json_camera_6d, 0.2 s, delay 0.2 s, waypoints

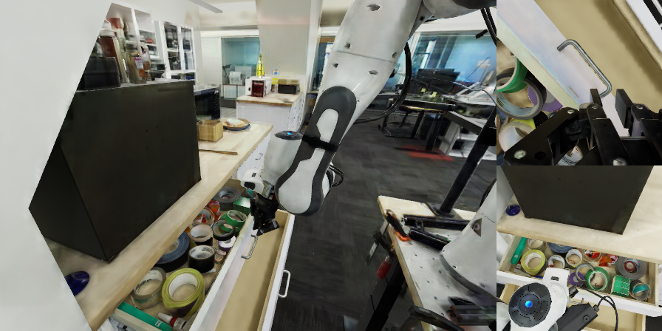R 33 210 667, -19 83 52, 48 55 -69, 22. Camera 469, 3 -89 -45
{"arm": {"position": [0.033, 0.210, 0.667], "rotation": [0.858, -0.120, 0.500, 0.478, 0.545, -0.689], "gripper": 0.022}}

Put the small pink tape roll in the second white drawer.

{"arm": {"position": [-0.051, 0.201, 0.660], "rotation": [0.994, 0.082, 0.072, 0.023, 0.489, -0.872], "gripper": 0.022}}
